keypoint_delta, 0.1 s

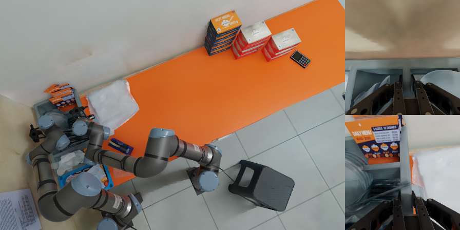R -581 1370 282, -30 88 36, 90 14 41, 27. L -776 1374 153, -35 92 -17, -41 1 91, 24. Camera 1485, 0 98 22, 100 0 0

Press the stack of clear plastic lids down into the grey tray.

R500515503525504511475497489 L499512501508500478488501522
